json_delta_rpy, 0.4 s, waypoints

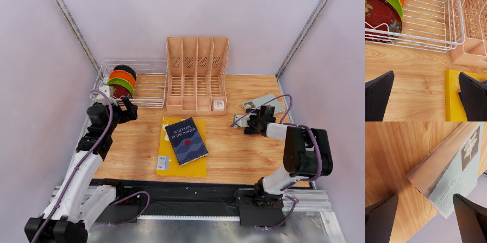R 389 -368 37, 65 2 -76, 76 -4 65, 76. L 324 274 236, 95 -7 -30, 0 -97 23, 84. Camera -108 14 855, 51 2 -86, 1 -100 -1

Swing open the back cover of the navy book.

{"right": {"position": {"x": 5.7, "y": -2.1, "z": 14.7}, "rotation": {"roll": -2.1, "pitch": -2.9, "yaw": 1.0}, "grip": 0.91}, "left": {"position": {"x": 0.1, "y": 0.0, "z": 0.3}}}
